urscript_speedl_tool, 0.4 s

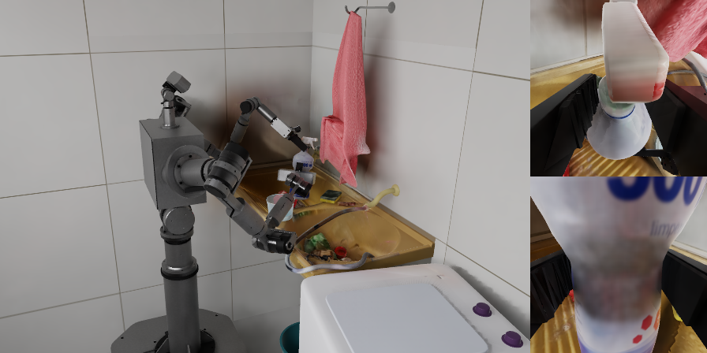R 154 679 1878, 21 28 94, 97 5 -24, 69. L 169 567 1912, 72 59 -36, -22 -30 -93, 42. Camera 795, 0 34 94, 100 0 0

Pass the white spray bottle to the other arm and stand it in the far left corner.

speedl(in_tool([0.000, 0.000, 0.000, 0.00, 0.00, 0.00]), a=5) # right
rq_move(152) # right
speedl(in_tool([0.002, -0.005, -0.001, 0.01, 0.02, -0.01]), a=5) # left
rq_move(255) # left
